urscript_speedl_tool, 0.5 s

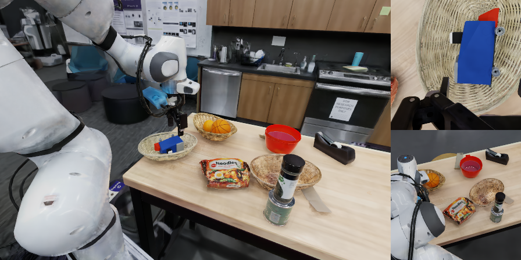R -71 399 696, -1 100 0, -52 -1 85, 85. Camera 497, 1 49 87, 100 -2 0

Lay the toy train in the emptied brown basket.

speedl(in_tool([0.000, 0.000, 0.025, 0.00, 0.00, 0.00]), a=5)
rq_move(12)
